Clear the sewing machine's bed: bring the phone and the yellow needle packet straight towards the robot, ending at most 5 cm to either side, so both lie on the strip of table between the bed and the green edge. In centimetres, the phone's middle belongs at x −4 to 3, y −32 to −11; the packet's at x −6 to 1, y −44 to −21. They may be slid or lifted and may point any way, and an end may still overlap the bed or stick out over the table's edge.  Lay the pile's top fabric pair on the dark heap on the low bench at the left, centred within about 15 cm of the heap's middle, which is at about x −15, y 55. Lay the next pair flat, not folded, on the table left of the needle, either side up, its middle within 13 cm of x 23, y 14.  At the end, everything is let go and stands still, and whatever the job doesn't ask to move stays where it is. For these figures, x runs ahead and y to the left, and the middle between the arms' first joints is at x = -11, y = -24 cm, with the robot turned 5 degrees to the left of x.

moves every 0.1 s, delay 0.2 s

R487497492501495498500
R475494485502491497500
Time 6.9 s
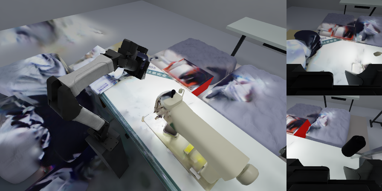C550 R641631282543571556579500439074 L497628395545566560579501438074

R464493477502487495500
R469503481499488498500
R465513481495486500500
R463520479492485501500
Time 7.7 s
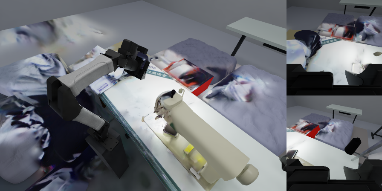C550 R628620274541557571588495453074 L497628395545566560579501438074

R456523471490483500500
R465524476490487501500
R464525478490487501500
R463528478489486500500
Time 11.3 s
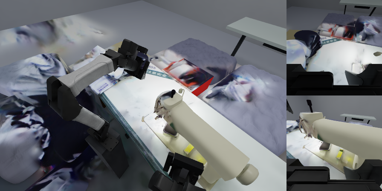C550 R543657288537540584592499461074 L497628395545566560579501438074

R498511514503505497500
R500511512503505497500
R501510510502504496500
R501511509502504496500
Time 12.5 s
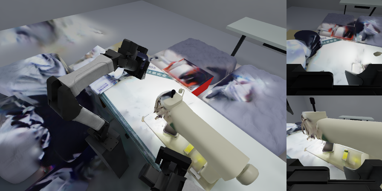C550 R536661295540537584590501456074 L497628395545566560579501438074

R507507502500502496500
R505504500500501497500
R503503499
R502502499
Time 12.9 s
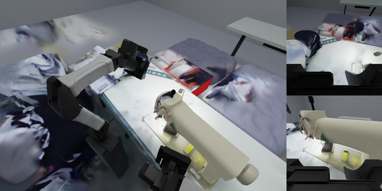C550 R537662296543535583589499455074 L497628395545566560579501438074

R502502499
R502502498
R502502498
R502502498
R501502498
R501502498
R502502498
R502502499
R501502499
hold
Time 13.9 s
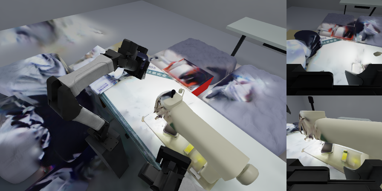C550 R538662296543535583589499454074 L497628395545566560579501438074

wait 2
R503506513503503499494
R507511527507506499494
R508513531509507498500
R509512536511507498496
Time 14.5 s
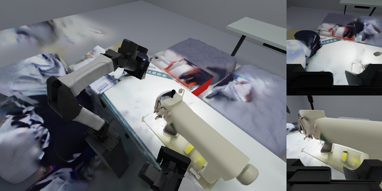C550 R538663297544534583588499453068 L497628395545566560579501438074

R506509539513507498495
R504506535512506498500
R505507538513507498496
R505506541514507498494
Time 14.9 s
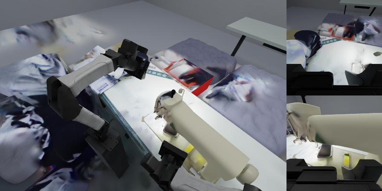C550 R542670307552526581584500446063 L497628395545566560579501438074

R503503537513507499500
R506504538512506499500
R507500536511505500500
R504496530510504501500
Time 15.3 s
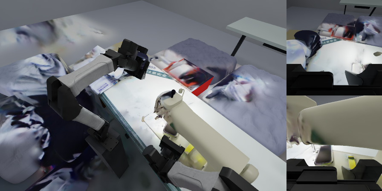C550 R546676318559516579580503440060 L497628395545566560579501438074

R506495526507502501500
R506495522505501501500
R506497520503500501500
R504499516
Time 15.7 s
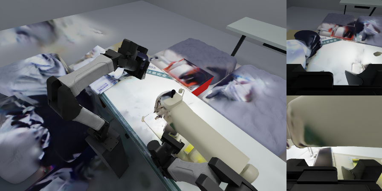C550 R549678325562511578578506437059 L497628395545566560579501438074

R499499512
R494498509501497501500
R492502507500496501500
R493506506498496500500
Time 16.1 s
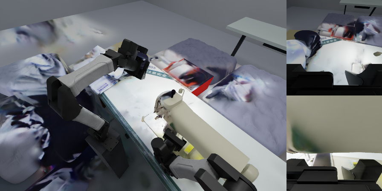C550 R552678328564509576576507435059 L497628395545566560579501438074

R495509505497496499500
R496509505497496499500
R497511504496496499500
R498514504495496498500
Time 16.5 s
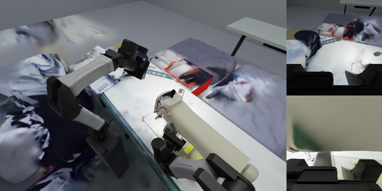C550 R552678329563509577576507436059 L497628395545566560579501438074

R498515503495496498500
R499515503495497498500
R499514502495497497500
R499514502494497497500
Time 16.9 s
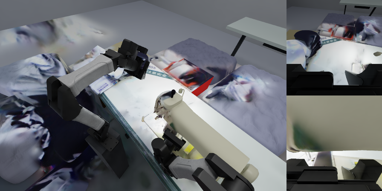C550 R552678329563508577576508436059 L497628395545566560579501438074

R499514502494497497500
R499514502494496497500
R499514502494497497500
R499513501494497497500
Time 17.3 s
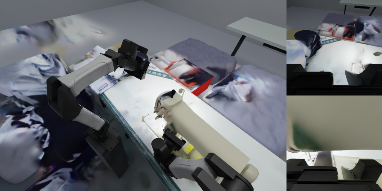C550 R551679329564508577576509436059 L497628395545566560579501438074

R500514501494497497500
R500514501493496497500
R500514501493496497500
R500513501494496497500
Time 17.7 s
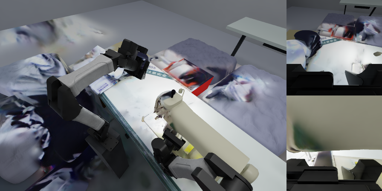C550 R551679329564508577576509436058 L497628395545566560579501438074

R500514501493496497500
R500514501494496497500
R498516501495496499487
R496517502496496501487
R493522500494495500484
R492526496491495497494
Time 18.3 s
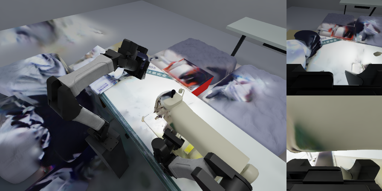C550 R550679331562508578577511437046 L497628395545566560579501438074

R488526495490494497494
R486526494490492496500
R473528488488490499500
R461529482486489503500
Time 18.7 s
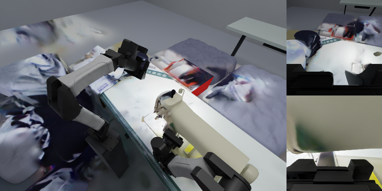C550 R549679331562508578576514437037 L497628395545566560579501438074

R461529482486488503500
R453531475484487506495
R445532469482486509495
R437532464480486511495
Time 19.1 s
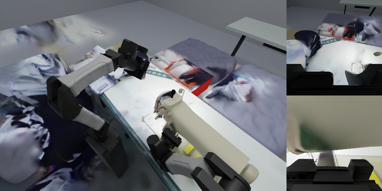C550 R549679331566509574573514433037 L497628395545566560579501438074

R445532465481486510500
R454533463482490511500
R471533469484493508500
R477532473484494506500
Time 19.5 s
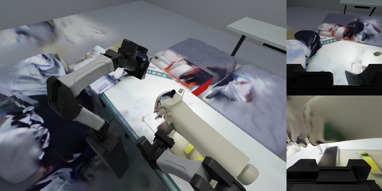C550 R536679328561517577576516437032 L497628395545566560579501438074

R483520480490495504500
R488508486495496502500
R495499489496498499540
R502489491497499497540
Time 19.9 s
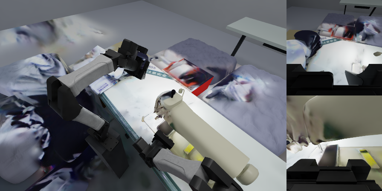C550 R535679327561520576574519435032 L497628395545566560579501438074

R499481492498499498529
R495474496500499502508
R494467496493497502500
R494459497487496502500
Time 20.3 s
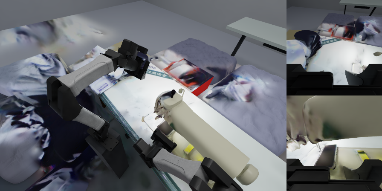C550 R536679325562520575575513435073 L497628395545566560579501438074

R493453498483495503500
R493446498481495503500
R497451499488496503500
R501459497493498502500
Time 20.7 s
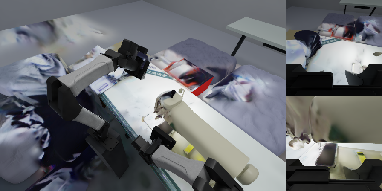C550 R534676324560531574577502436073 L497628395545566560579501438074

R503469495497498501500
R500474496
R498472500503499503500
R498471501504500504500
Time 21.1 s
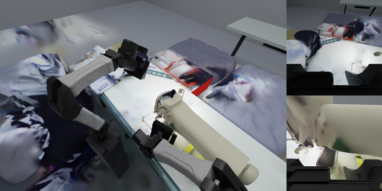C550 R535672324559538571578494438073 L497628395545566560579501438074

R497472502505500504500
R497476502505500503500
R497485503504500502500
R498494502
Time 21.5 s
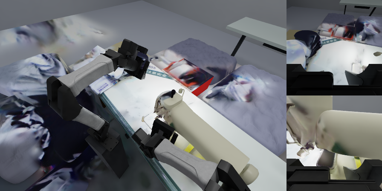C550 R535668324558539571579495438073 L497628395545566560579501438074

hold
R500502500
R500502500
R500502500
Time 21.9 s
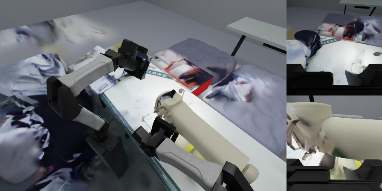C550 R534664324558539572579498438073 L497628395545566560579501438074

R500502500
R500502500
R501502501
R501502501
R501502501
R500503500
R495511511503501494493
R489519521506502487493
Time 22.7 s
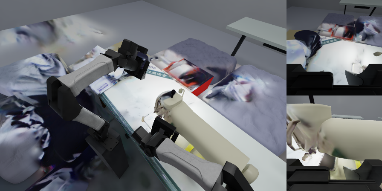C550 R534664324558538572578498438073 L497628395545566560579501438074

R486528530509503482489
R487536529508503477500
R495532526506503479493
R499522526505502484500
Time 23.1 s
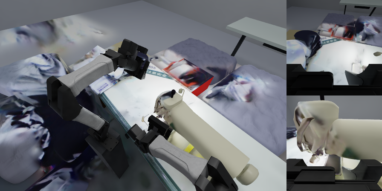C550 R531668332563526573576497436059 L497628395545566560579501438074

R501509519504501491500
R503503521505500496500
R509507521503501498500
R514512520
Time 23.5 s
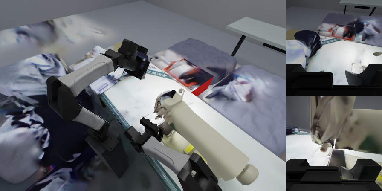C550 R529675338566513574575487435055 L497628395545566560579501438074

R511504517
R506504511
R503507504
R502513500
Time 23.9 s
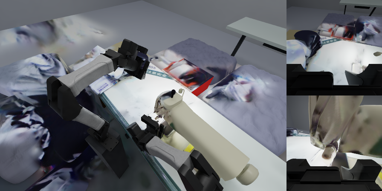C550 R531676344567511573574488434055 L497628395545566560579501438074

R502517499497498500500
R503520499497498500500
R503522499496498500500
R503523500496498500500
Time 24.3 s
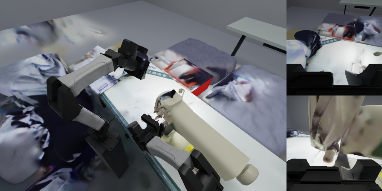C550 R531676344567510573574488434055 L497628395545566560579501438074

R502524500496498501500
R502526500495498501500
R503526500495498500500
R503526500495498500500
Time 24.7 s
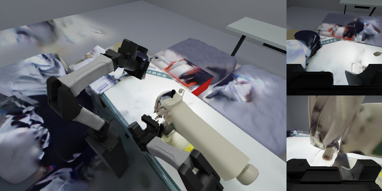C550 R531676344567510573574488434055 L497628395545566560579501438074

R503525500495498500500
R503525500495498501500
R502525500495498501500
R502525500495498501500
R503522500496498500500
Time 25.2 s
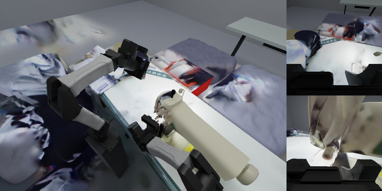C550 R531677344567510573574488434055 L497628395545566560579501438074

R503515500497499500500
R503515500497498501500
R503515499497498500500
R503514499497499500500
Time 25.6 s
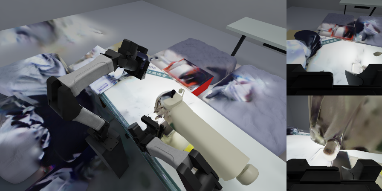C550 R531679344567511574575487435055 L497628395545566560579501438074

R503514499496498500500
R503514499495498500500
R503514499495498500500
R503514499495498500500
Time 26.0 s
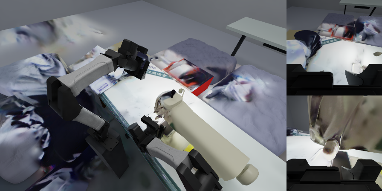C550 R531679344567510574574488434055 L497628395545566560579501438074

R503514499495498500500
R503514499495498500500
R503514499496498500500
R503514499495498500500
R505515497491497496490
R507517494487496492490
R507520491486496492483
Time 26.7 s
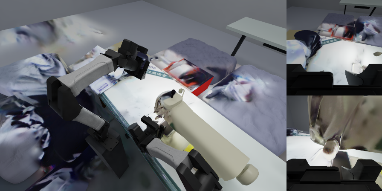C550 R531679344567509573574487434053 L497628395545566560579501438074

R503524490486494496493
R503524488487494495493
R502525487486494495500
R498526477485494496500
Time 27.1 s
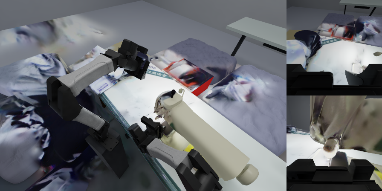C550 R533679343568508573573482434038 L497628395545566560579501438074

R495528465483494496500
R493529456481495498505
R493530448480496498500
R493530440478496497500
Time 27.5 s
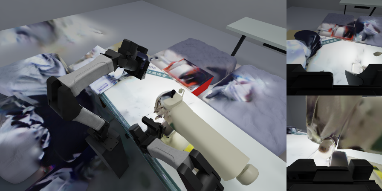C550 R533679342568510573574485434036 L497628395545566560579501438074

R493530435478497497500
R495530432477497496500
R497530432477498497500
R499529433477499498507
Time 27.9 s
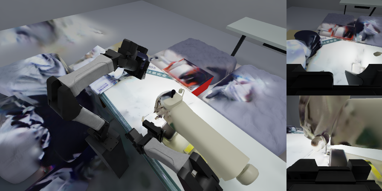C550 R532678335567514573574486434034 L497628395545566560579501438074

R500528433477500500500
R500528444478501501500
R500528452478501502500
R499518465482501502500
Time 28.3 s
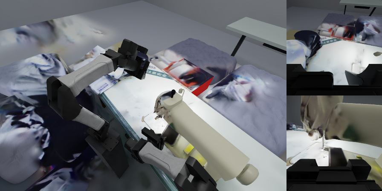C550 R532679325567514573574483436032 L497628395545566560579501438074

R498508475487500501500
R497498481490500501540
R497488486493500502540
R496479488494500502530
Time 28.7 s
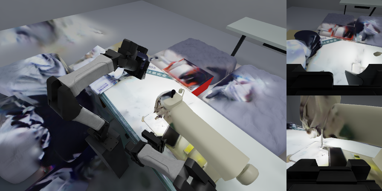C550 R532679322567515573574482436038 L497628395545566560579501438074

R492474492497500506509
R487469495500501516500
R487461495500503523500
R487454496501504528500
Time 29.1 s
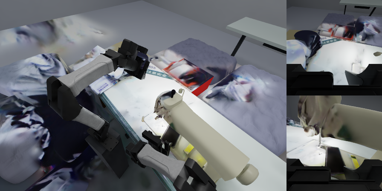C550 R534678320568516572573475436072 L497628395545566560579501438074

R487448500504504530500
R489452504507502523500
R491459506508501515500
R490468506508499509500
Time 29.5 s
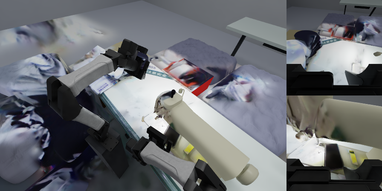C550 R533674316567535566573486433072 L497628395545566560579501438074

R490472505507498506500
R491471506508498505500
R492470506508498504500
R493470505508498503500
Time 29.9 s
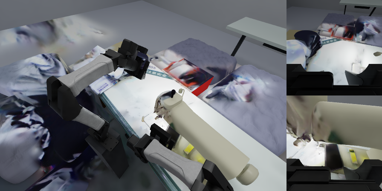C550 R533672317565540564573491432072 L497628395545566560579501438074

R494472504507498502500
R496479504505499501500
R498489503503499499500
R499497502
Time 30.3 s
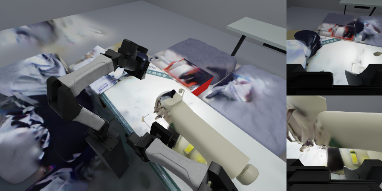C550 R532666318563540566573498432072 L497628395545566560579501438074

R498499501
R498500501
R498501500
R498501500
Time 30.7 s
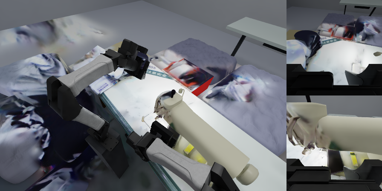C550 R532665318563538567573498432072 L497628395546566560579501438074

R498502500
R498502500
R499502500
R501504500
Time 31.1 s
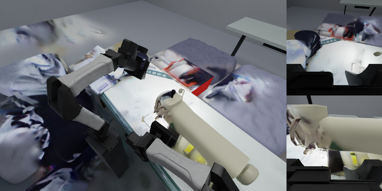C550 R531664318563538568574499432072 L497628395546566560579501438074

R501504499
R501505499
R513513499505496497494
R525522499510492496494
R535527499515489495487
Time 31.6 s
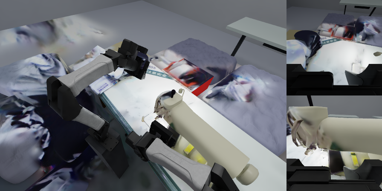C550 R531664319562537568574500433072 L497628395546566560579501438074

R529515510522487500495
R519501526527488506491
R523496530528489506500
R524495525523492505500
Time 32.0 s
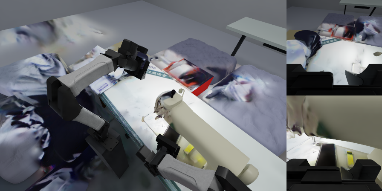C550 R541677313558530576581491441055 L497628395546566560579501438074

R528496525518494503500
R529496525513496502500
R528498525508497502500
R517498522505497502500
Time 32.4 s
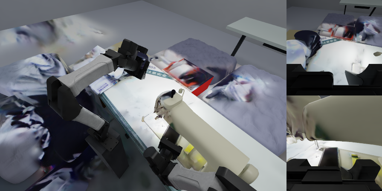C550 R544678318552518583584504446053 L497628395546566560579501438074

R502500513502495502500
R498505504500495501500
R500513500497495499500
R502517499496496498500
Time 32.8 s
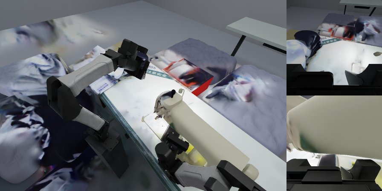C550 R550675324553513584583509445053 L497628395546566560579501438074

R504520498495496498500
R504522497494496497500
R504522496494496497500
R504523496493496497500
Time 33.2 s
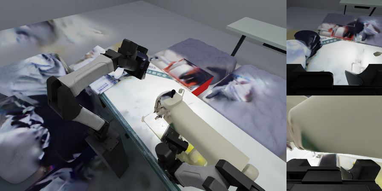C550 R550676324552513584584508446053 L497628395546566560579501438074

R505521496494496498500
R504518497495496498500
R505516496495497498500
R505516496495497498500
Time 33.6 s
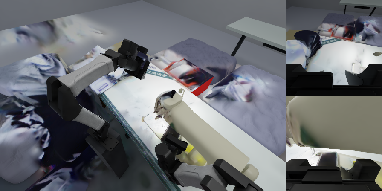C550 R550678324552514584585506447053 L497628395546566560579501438074

R505515497496497499500
R505515496496497499500
R505515497496497498500
R505514497495498498500
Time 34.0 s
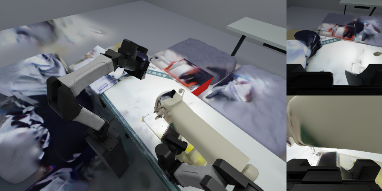C550 R549678324551514585585506448053 L497628395546566560579501438074

R505513496495499497500
R505513496494499496500
R505513496494499496500
R505513496494499496500
